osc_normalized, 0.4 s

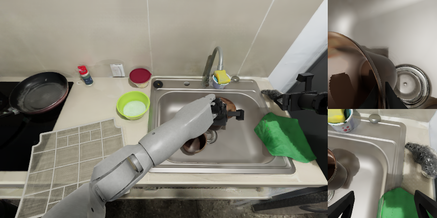R 601 -462 177, 71 11 -70, 16 -99 0, 74. L 587 -236 26, 22 -48 -85, -93 15 -32, 8. Base. Head 0 54. Camera 160 60 712, 58 -1 -81, 0 -100 1

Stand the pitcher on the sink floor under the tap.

[0.001, 0.000, 0.002, 0.000, 0.000, 0.000, -0.66, 0.015, -0.009, -0.013, -0.001, -0.009, 0.009, 0.98, 0.000, 0.000, 0.000, 0.000, 0.000]
